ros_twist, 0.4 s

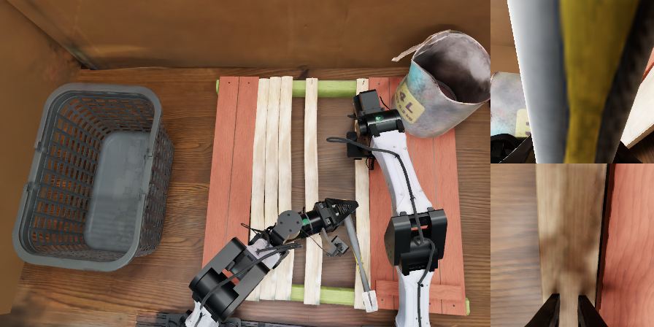R 476 -162 65, 6 0 -100, -2 -100 0, 12. L 316 -123 113, 38 -92 -11, -14 7 -99, 38. Camera 156 7 1128, 26 13 -96, 4 -99 -13

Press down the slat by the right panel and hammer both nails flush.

right_twist: {linear: {x: -0.015, y: -0.013, z: 0.059}, angular: {x: 0.01, y: 0.01, z: 0.01}}
right_gripper: {position: 0.012}
left_twist: {linear: {x: 0.000, y: -0.001, z: 0.000}, angular: {x: 0.00, y: 0.01, z: 0.00}}
left_gripper: {position: 0.000}
